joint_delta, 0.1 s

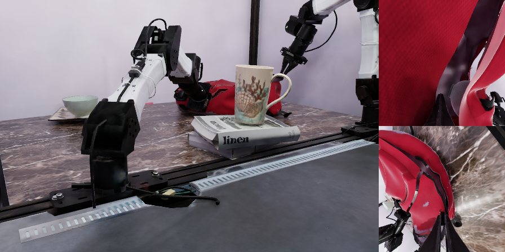R joints -7 97 79 -55 -21 37, 377 -403 136, 32 32 -89, -61 -65 -45, 9. L joints -46 155 128 -7 12 -78, 468 -122 28, 41 -72 -56, 24 -51 83, 0. Camera -552 563 269, 83 -49 -25, -51 -86 -1

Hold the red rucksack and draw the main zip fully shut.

R476530538455457423491 L509501496478492499500
